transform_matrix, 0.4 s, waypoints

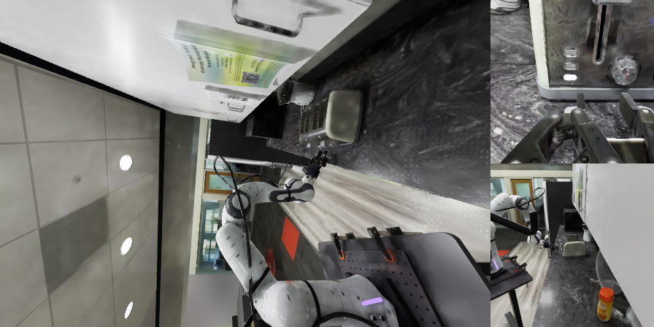R 664 5 39, 75 -55 -36, -58 -82 3, 42. Camera 132 -601 631, 54 83 -15, 1 -18 -98
matrix: 0.315 -0.576 0.754 0.664 -0.186 -0.817 -0.546 0.005 0.931 0.031 -0.364 0.039; gripper: 0.042

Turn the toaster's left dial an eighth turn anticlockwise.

matrix: 0.290 -0.553 0.781 0.653 -0.184 -0.833 -0.522 -0.022 0.939 0.008 -0.344 0.059; gripper: 0.050
